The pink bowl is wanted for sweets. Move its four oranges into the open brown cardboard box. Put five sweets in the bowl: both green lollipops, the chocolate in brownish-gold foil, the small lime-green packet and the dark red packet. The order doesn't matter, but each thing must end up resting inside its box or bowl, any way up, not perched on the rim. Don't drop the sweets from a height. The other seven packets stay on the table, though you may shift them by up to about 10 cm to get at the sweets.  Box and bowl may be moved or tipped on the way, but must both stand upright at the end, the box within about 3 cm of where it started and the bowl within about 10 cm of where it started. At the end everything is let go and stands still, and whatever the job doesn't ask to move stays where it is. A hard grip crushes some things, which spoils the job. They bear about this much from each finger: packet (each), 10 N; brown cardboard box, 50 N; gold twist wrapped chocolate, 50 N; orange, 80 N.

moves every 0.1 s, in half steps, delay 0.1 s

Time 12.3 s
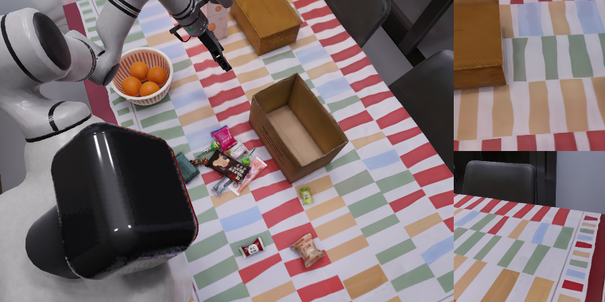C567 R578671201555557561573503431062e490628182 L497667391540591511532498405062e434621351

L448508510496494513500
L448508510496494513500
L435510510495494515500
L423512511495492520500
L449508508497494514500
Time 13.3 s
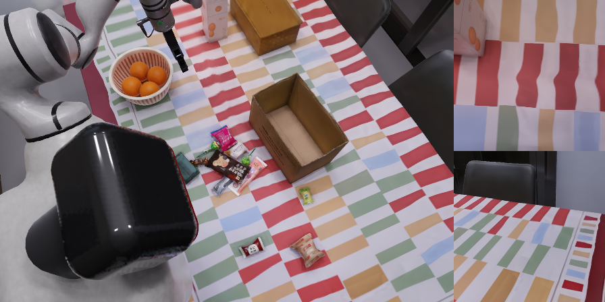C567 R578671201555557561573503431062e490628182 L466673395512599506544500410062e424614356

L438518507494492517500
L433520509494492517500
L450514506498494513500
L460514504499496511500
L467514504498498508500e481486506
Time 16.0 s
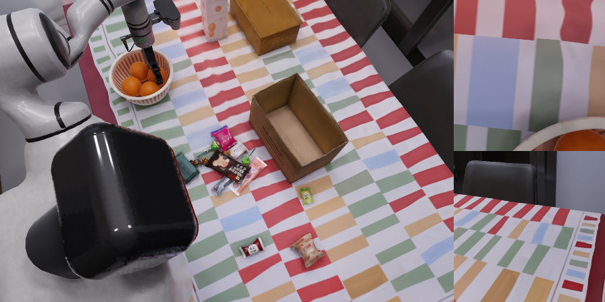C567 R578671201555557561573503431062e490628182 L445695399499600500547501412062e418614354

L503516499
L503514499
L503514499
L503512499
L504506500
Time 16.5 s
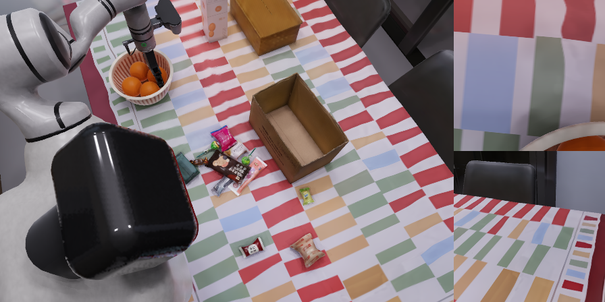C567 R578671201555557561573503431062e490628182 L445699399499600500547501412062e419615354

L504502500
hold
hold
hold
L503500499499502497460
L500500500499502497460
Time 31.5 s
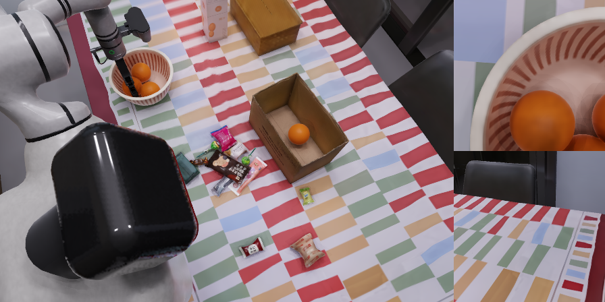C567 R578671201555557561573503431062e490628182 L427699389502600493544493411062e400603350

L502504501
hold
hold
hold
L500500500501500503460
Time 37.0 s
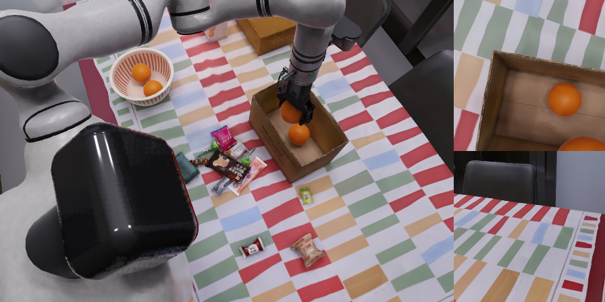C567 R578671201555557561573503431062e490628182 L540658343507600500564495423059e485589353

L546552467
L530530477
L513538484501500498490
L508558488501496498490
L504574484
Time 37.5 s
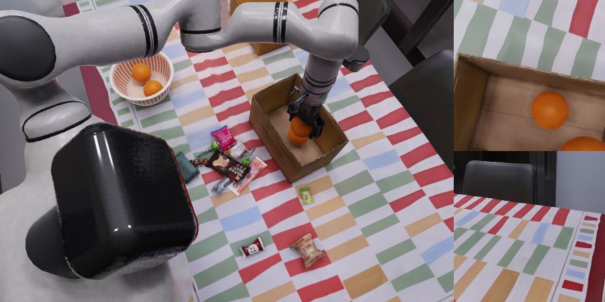C567 R578671201555557561573503431062e490628182 L547669338509600501565495424059e489592346

L504548488
L503548490500498500490
L502560492
L497564487
L498550490
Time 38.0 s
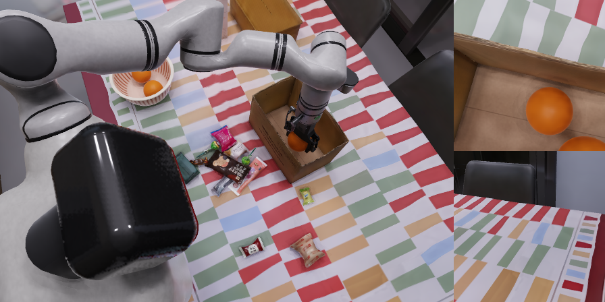C567 R578671201555557561573503431062e490628182 L548684335508600501567495426059e489598341

L501540494
L500534496
L501528494
L503522495
L502518496
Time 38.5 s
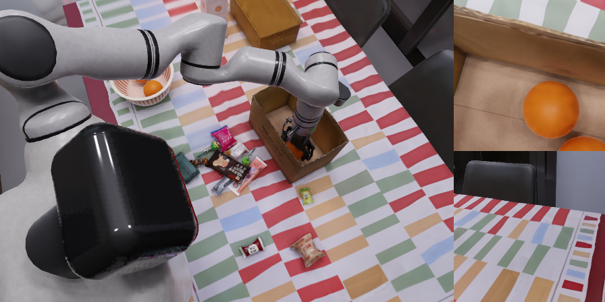C567 R578671201555557561573503431062e490628182 L548693334508600501567495426059e490601337

L501514498
L501514498
L503514499
L504514497
L504508497
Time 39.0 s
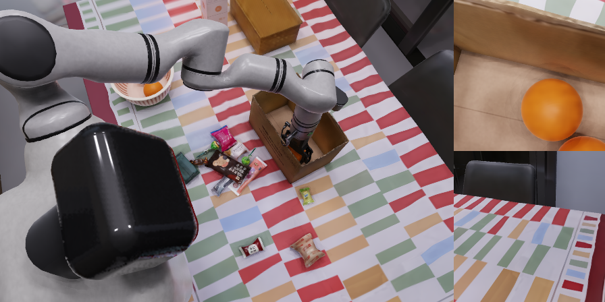C567 R578671201555557561573503431062e490628182 L548697333508600501567495426059e490602335

L502502496
hold
hold
hold
hold
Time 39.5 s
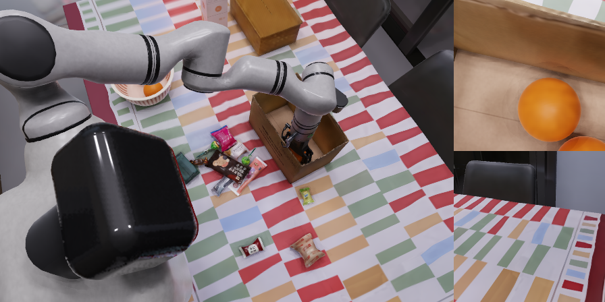C567 R578671201555557561573503431062e490628182 L548698333508600501567495426059e490602334

L501500503503500499514
L499500502
hold
hold
hold
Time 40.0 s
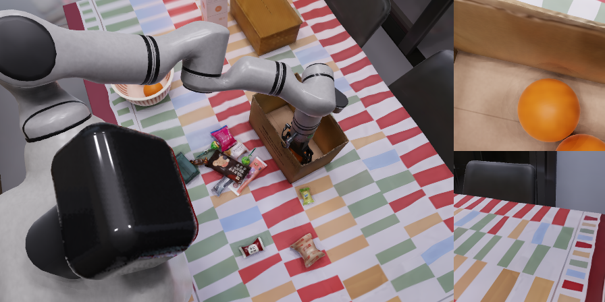C567 R578671201555557561573503431062e490628182 L548698333509600502567495426061e490602335

hold
L497474510
L496448518
L494418535500492500500
L488402541499484502500
L481396551499480502500
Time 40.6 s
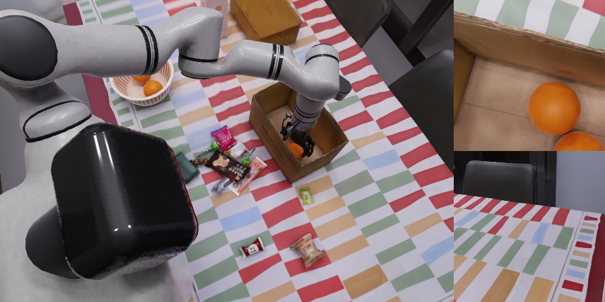C567 R578671201555557561573503431062e490628182 L547686336508600502569496428061e488600341

L472398551500478500500
L451412558500476500500
L435428564499476502500
L428460560501478503500
L434482547501484503500
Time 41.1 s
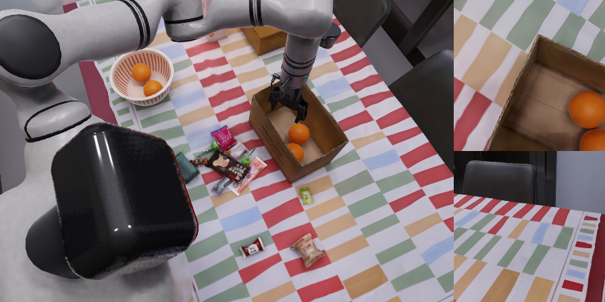C567 R578671201555557561573503431062e490628182 L536664349507600502582495443061e481594355

L432494538499486502500
L458496526500490500500
L455504527499490502500
L446506527499486502500
L430508537499482502500
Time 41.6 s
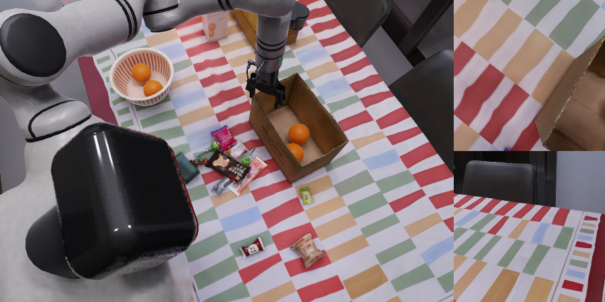C567 R578671201555557561573503431062e490628182 L522663356506600502588496453061e469596363

L455506522500490500500
L454506524499490502500
L446506527500488500500
L430510537501484503500
L453508523499490502500
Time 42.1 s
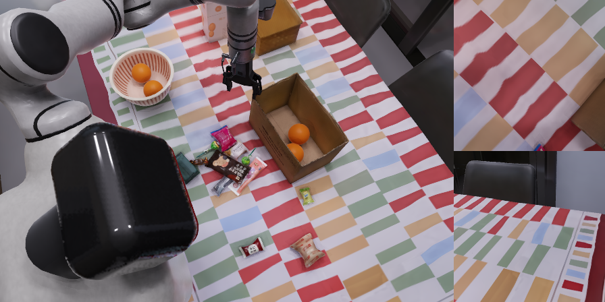C567 R578671201555557561573503431062e490628182 L508665363505600502593496463061e456599367

L455506522499490502500
L446506527500488500500
L432510533499484502500e428492513
L453506521499488502500e450488511
L454504524500490500500
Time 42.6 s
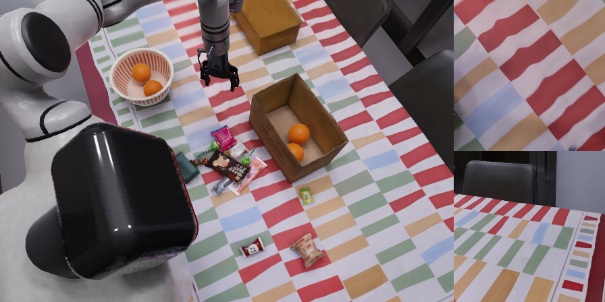C567 R578671201555557561573503431062e490628182 L495667370503600502596497473061e443600369

L446506527500488500500
L429510534501484503500
L456506521500490500500
L455506522500490500500
L448508528498488499500
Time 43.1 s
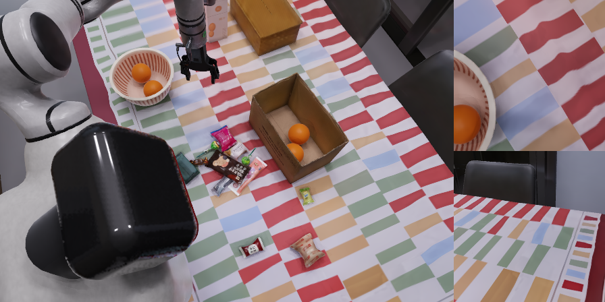C567 R578671201555557561573503431062e490628182 L483668376503600502599498483061e430599369

L430510532499484502500
L454506520499490502500
L454508520499490502500
L449512526500486500500
L430516532499484502500
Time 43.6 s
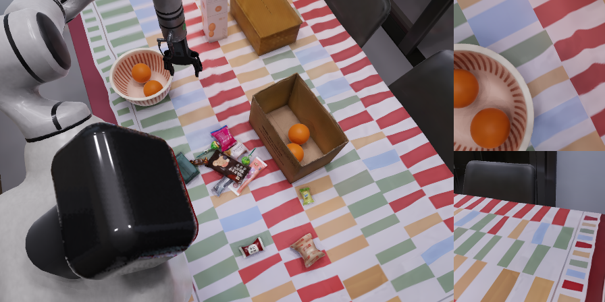C567 R578671201555557561573503431062e490628182 L470671382502600501600498494061e420598367

L456510521499490502500
L454512520499488502500
L447516525500488500500
L431520530499484502500
L457512519500490500500
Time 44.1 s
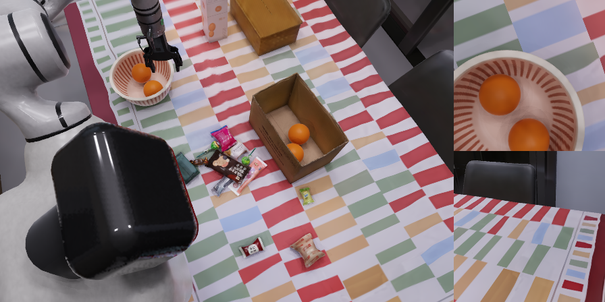C567 R578671201555557561573503431062e490628182 L456674389501600501600499505061e410597363

L457514519502490501500
L452518525500488500500
L443522525499484502500
L460516518499488502500
L467514513500492500500
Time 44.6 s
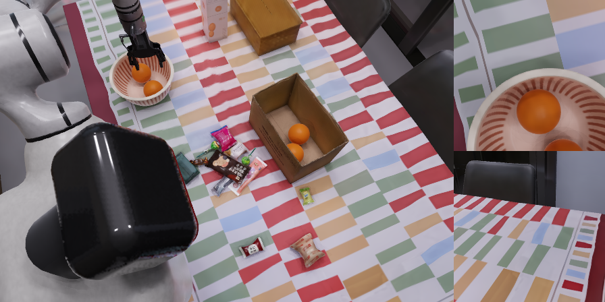C567 R578671201555557561573503431062e490628182 L443679394500600501599500515061e405596359

L473512513
L475512510500496500500
L482508509500496500500
L485506508
L487506507500496500500
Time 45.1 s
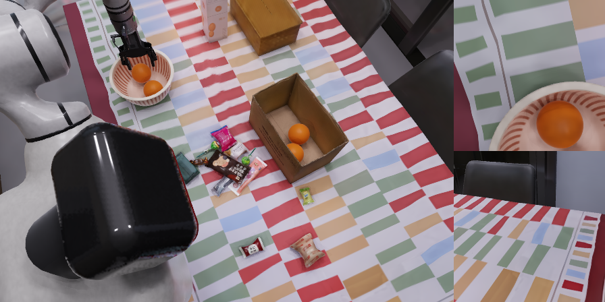C567 R578671201555557561573503431062e490628182 L437681397500600501598500519061e403596358

L488506505
L488506505
L488506505500498500500
L494504504
hold
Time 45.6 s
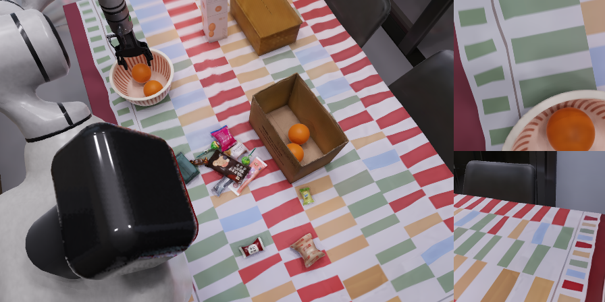C567 R578671201555557561573503431062e490628182 L434683399500600500598500521061e402597357

hold
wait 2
L496524513500494500500
L492544525500488500500
L499540520498492499500
L506534510
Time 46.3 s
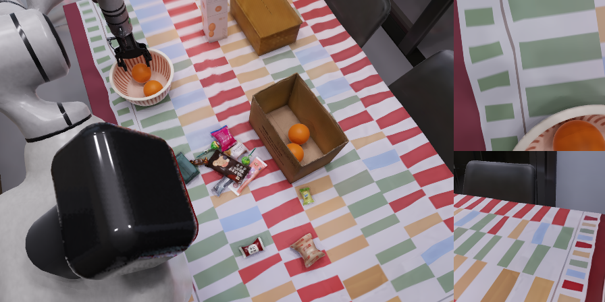C567 R578671201555557561573503431062e490628182 L432688402499600500597501526061e404599358

L505532503
L504530500
L504524500
L504520500
L504516500
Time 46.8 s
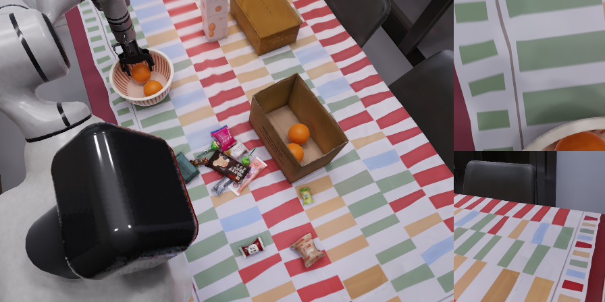C567 R578671201555557561573503431062e490628182 L432695403500600500596500527061e408602358

L504516502
L504516502
L503514499
L503510499
L502506501
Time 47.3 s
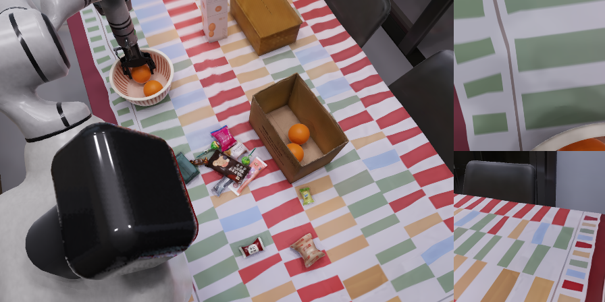C567 R578671201555557561573503431062e490628182 L432699403500600500596500527061e409603358

L504502502
L504500500
L504500500
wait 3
L503500499500500500460
L503500499500500500460
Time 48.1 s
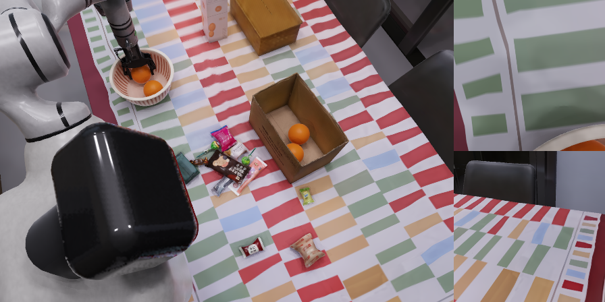C567 R578671201555557561573503431062e490628182 L432700403500600500596500526060e409604358

L502500501500500500460
L500500500500500500460
L500500500500500500460
L507472499
L515446501
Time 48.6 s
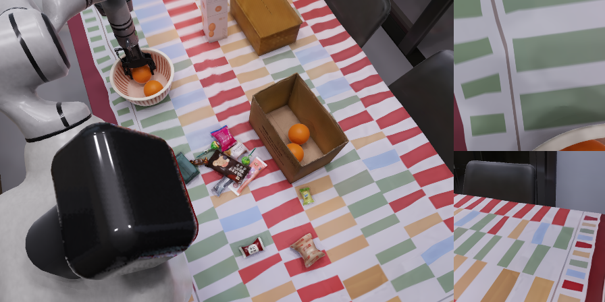C567 R578671201555557561573503431062e490628182 L433699402500600499596500526059e409603358

L531422500503502499490
L542410492503504499490
L562420479503508499490
L572434473503508499490
L575454470503510499490
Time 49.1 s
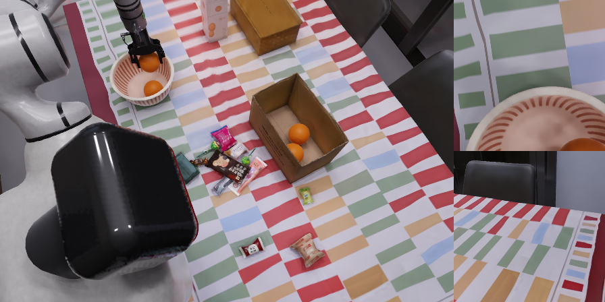C567 R578671201555557561573503431062e490628182 L446681399501600501597499524059e408598361

L564468474503508499490
L560476474503506499490
L537486485
L539488484501506498490
L550486476
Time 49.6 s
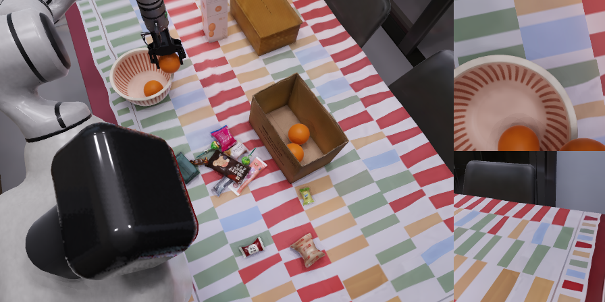C567 R578671201555557561573503431062e490628182 L460674392503600502598497519059e414598364

L568482471502506496490
L539488484503506499490
L538488483503506499490e531512504
L549484478e544514506
L571482470502506496490
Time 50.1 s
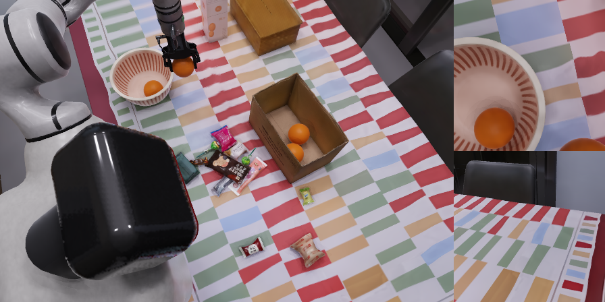C567 R578671201555557561573503431062e490628182 L472670386504600503599496515059e422599367

L542490483
L540488482501506498490
L549484478
L568480471502506496490
L542488483
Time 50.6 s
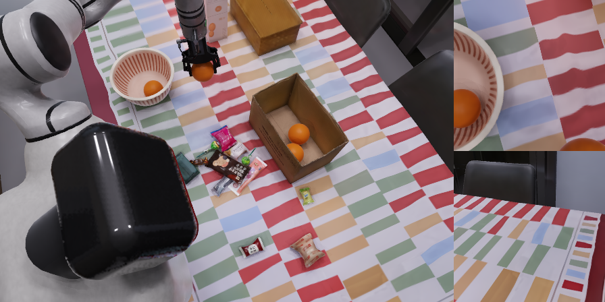C567 R578671201555557561573503431062e490628182 L486667380505600503599494511059e433601368

L540488482501504498490
L552486477502504501490
L569482470502508496490
L542488483e533486505
L539488484e533482505
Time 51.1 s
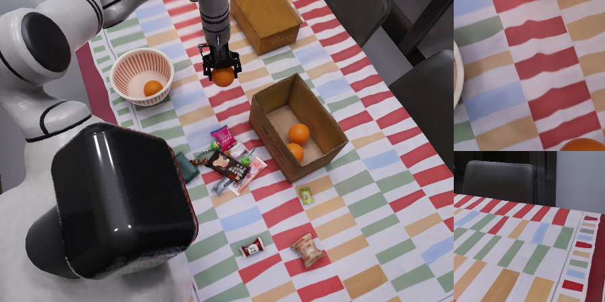C567 R578671201555557561573503431062e490628182 L499664374508600504600492506059e445600369

L552482481503502499490
L570478472504508497490
L540488482
L543488481501504498490
L551486479501502498490
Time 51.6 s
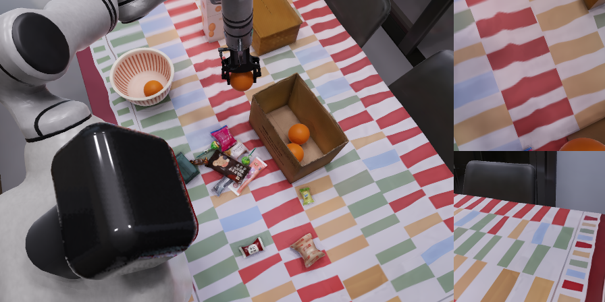C567 R578671201555557561573503431062e490628182 L510660368508600505600492503059e456597368

L569482470502506496490
L543488481
L545496482501504498490e533484492
L555504480501504498490e544484484
L574500472502506496490
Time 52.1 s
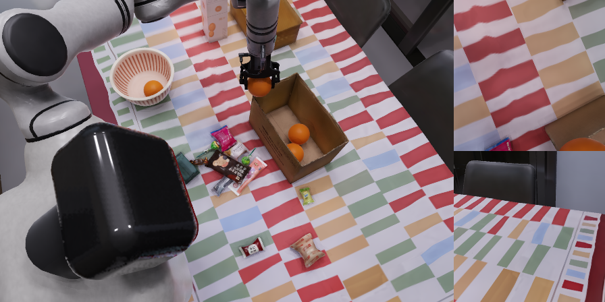C567 R578671201555557561573503431062e490628182 L523659363509599506600491499059e467594365

L542500483
L538520487501504498490
L541542494501504498490
L551550487502506496490
L538556495502506496490
